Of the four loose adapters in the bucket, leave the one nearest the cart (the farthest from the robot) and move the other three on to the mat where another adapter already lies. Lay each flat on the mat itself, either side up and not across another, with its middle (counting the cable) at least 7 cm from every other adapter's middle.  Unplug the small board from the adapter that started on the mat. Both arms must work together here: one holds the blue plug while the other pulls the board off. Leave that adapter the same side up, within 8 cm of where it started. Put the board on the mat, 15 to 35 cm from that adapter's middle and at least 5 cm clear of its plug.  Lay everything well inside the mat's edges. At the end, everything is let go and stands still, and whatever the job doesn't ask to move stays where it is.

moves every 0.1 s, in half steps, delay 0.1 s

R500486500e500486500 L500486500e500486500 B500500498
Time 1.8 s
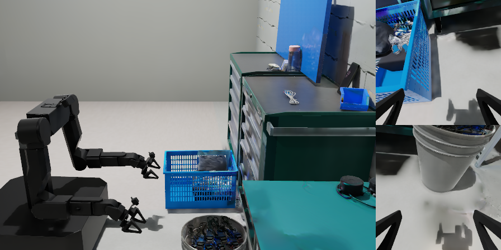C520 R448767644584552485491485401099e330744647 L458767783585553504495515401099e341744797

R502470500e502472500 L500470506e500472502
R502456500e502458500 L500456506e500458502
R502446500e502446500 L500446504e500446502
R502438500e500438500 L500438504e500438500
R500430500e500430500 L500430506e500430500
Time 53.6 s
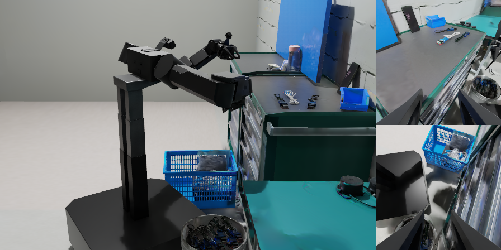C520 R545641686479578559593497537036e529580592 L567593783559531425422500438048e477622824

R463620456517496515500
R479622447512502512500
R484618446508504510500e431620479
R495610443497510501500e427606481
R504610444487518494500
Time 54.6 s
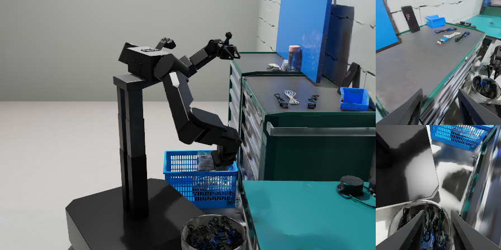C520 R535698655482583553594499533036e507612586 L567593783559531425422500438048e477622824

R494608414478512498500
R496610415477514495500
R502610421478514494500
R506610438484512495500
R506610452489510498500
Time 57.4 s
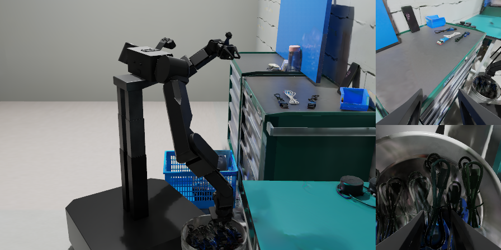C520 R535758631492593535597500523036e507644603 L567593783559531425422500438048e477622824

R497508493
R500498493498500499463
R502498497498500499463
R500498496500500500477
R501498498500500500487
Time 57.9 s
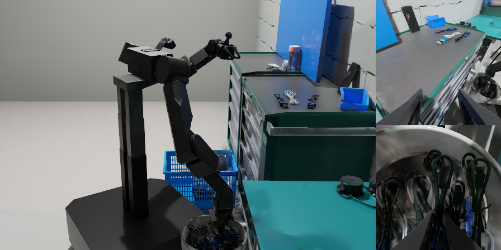C520 R534759631492594534597500522014e507645604 L567593783559531425422500438048e477622824

R500498496498500499487
R501498498498500499487
R500498500
hold
hold
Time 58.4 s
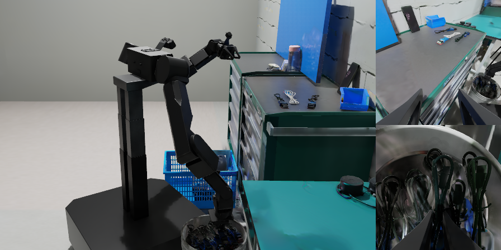C520 R534759631492594534597500522014e507644603 L567593783559531425422500438048e477622824

hold
R500474500
R500452500
R503412507
R509386512
R512368545514492497490
R512366568523488500490
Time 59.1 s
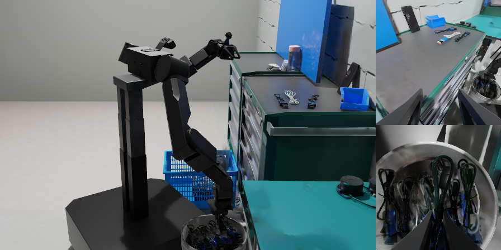C520 R533743631491594533598502521014e504635595 L567593783559531425422500438048e477622824

R509372581524488503490
R507376580522488502490
R506378581522488502490
R503380579521488504490
R506380579522488502490
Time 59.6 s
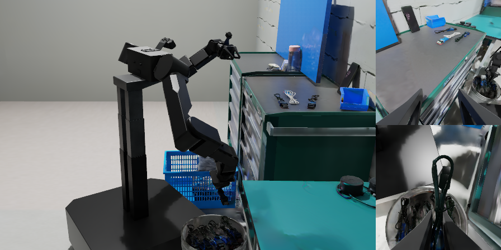C520 R534714650483586549596503528014e506621588 L567593783559531425422500438048e477622824

R504378578522488502490
R504378573520488503490
R506378570520488503490
R512376564522488502490
R514374561522488502490
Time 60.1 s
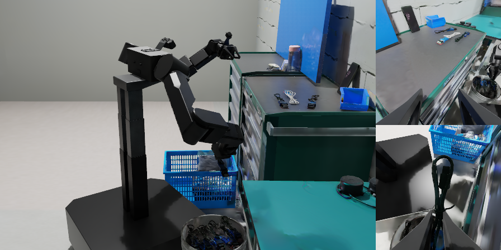C520 R534686667474573563594503535014e511610587 L567593783559531425422500438048e477622824

R523370554511494497490
R526368549498498492490
R521370539487498490490
R512374533482500491490
R521372527483504490490
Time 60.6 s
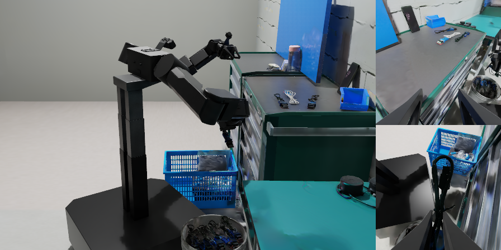C520 R541655679475573563594503534014e522591588 L567593783559531425422500438048e477622824

R527368521484504488490
R534370517482506487490
R537370516482506487490
R551380527480506487490
R567386539479508485490
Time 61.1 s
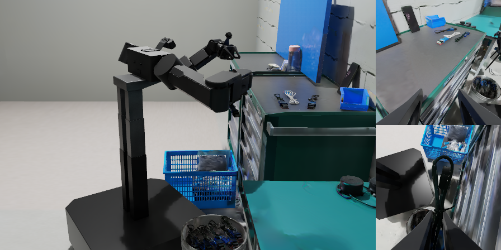C520 R548624683483585551597504525014e526579591 L567593783559531425422500438048e477622824

R588408559483516490490
R605428569493526493490
R611460575492528498490
R613482579492526498490
R611500580490524501490
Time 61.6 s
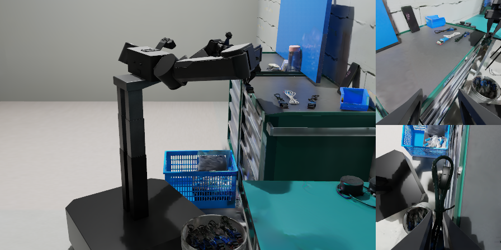C520 R570607699497590543600499509014e541556608 L567593783559531425422500438048e477622824

R612506578492526502490
R616506578492528502490
R616504578492528502490
R609510571491526499490
R599516563493526500490
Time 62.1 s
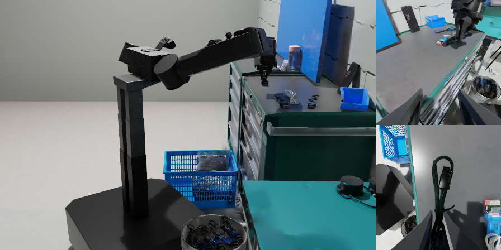C520 R597607721505593536599500487014e556544637 L567593783559531425422500438048e477622824

R572530544496518500490
R552540527498512499490
R527550510
R520556503
R509556501
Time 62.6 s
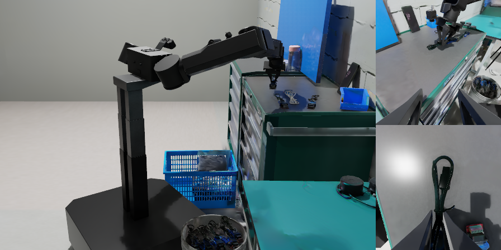C520 R607615729508593536598500479014e561545651 L567593783559531425422500438048e477622824

R503554499
R502534497497500501525
R499518497496500502525
R500508500497500501521
R500506500
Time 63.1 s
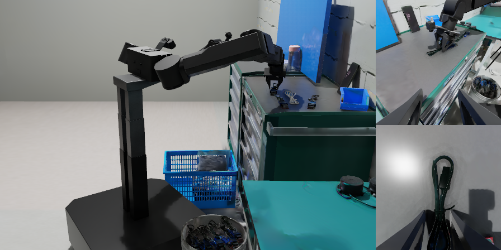C520 R608622729508593535598500478035e563548653 L567593783559531425422500438048e477622824

R500506500
R500506500
R501506498
R501504498
hold
hold
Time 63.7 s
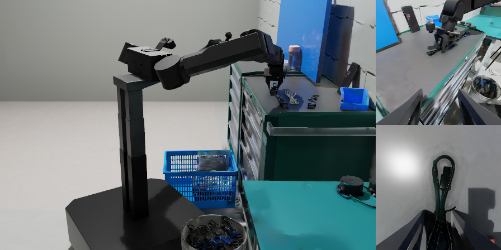C520 R608623729508594534598500478037e563548654 L567593783559531425422500438048e477622824

hold
R500480500
R500458500
R509422485501498498500
R520390475504496498500
R546396441508490495509
